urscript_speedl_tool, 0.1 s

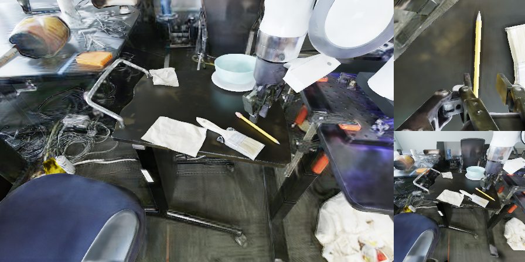R 165 335 400, 1 100 0, -80 1 -61, 37. Camera 386, -1 70 71, 100 1 0

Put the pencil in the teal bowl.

speedl(in_tool([0.000, 0.000, 0.000, 0.00, 0.00, 0.00]), a=5)
rq_move(149)
